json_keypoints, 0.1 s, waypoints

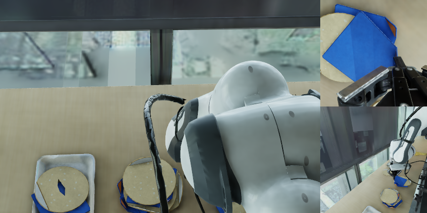R 564 35 50, 2 0 -100, 74 67 2, 2. Camera -10 190 1211, 53 0 -85, -1 -100 0
{"arm": {"points": [561.1, 34.7, 169.5, 555.6, 27.9, 49.4, 571.7, 42.6, 49.8]}}

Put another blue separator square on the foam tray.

{"arm": {"points": [544.1, 25.2, 239.6, 536.1, 18.5, 119.6, 551.0, 32.3, 119.5]}}
